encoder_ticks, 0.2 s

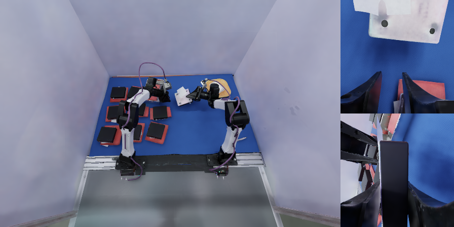R joints 5 116 64 31 -55 46, 453 -111 120, 46 86 -21, 30 -37 -88, 32. L joints -18 124 95 -22 50 38, 454 36 96, 14 -85 -50, -97 -22 11, 28. Camera -140 45 955, 47 -1 -88, -4 -100 0
2107,3369,2777,2404,1424,2571,32,1847,3461,3132,1792,2622,2475,28

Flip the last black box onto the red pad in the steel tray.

2131,3300,2732,2401,1368,2436,16,1863,3355,3070,1736,2674,2527,36
